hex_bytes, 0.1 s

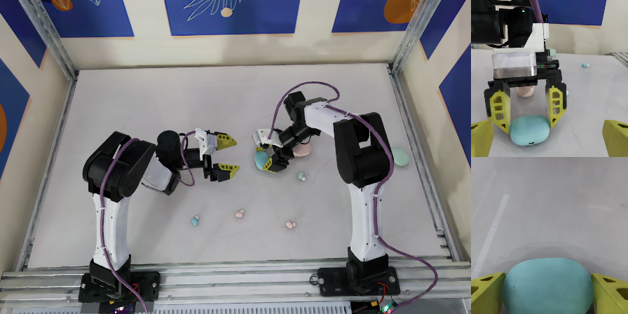R 69 934 540, -67 71 -19, -26 2 97, 60. L -15 853 505, 100 3 9, 9 -4 -100, 76. Camera 959, -1 86 51, 100 2 0

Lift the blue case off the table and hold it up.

81E8017E180080080069D800800800800800800318
